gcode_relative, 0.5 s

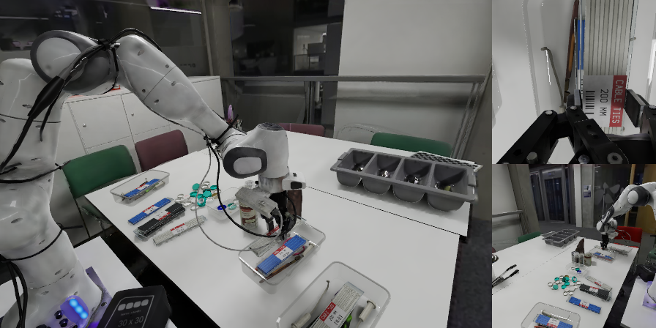R 505 -318 116, 1 -3 -100, 12 99 -3, 48. Camera 27 -674 627, 65 64 -41, 68 -73 -7

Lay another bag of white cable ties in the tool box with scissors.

G91 G1 X1.6 Y-0.4 Z-32.0 A-0.1 B0.0 C0.1 S8.8
